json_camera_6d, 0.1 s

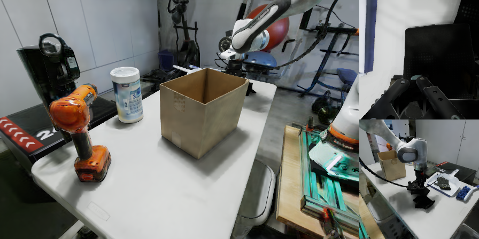R 296 -186 1010, -2 83 56, 94 20 -26, 48. Camera 439, 3 -83 -56
{"arm": {"position": [0.296, -0.186, 1.010], "rotation": [0.328, -0.522, 0.787, 0.944, 0.199, -0.261], "gripper": 0.048}}

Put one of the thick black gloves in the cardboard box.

{"arm": {"position": [0.292, -0.177, 1.014], "rotation": [0.334, -0.511, 0.792, 0.942, 0.211, -0.261], "gripper": 0.048}}
